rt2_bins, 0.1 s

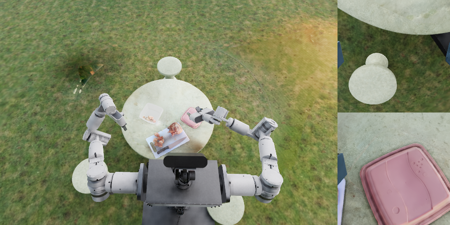R 575 -116 156, 64 31 -70, 44 -90 0, 94. L 415 417 231, -5 -4 -100, -65 -76 6, 94. Camera -121 42 1355, 50 3 -87, 2 -100 -2

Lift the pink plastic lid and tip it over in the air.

0 139 137 121 131 128 127 3 128 128 128 128 128 128 0
